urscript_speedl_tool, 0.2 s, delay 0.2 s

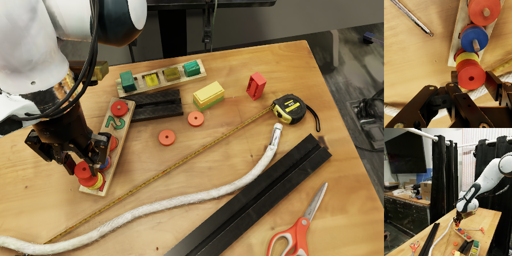R -197 521 184, 2 97 -25, 100 -4 -7, 36. Camera 601, 0 89 46, 100 0 0

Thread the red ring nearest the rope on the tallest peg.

speedl(in_tool([-0.003, 0.000, -0.002, 0.00, 0.00, 0.00]), a=5)
rq_move(254)
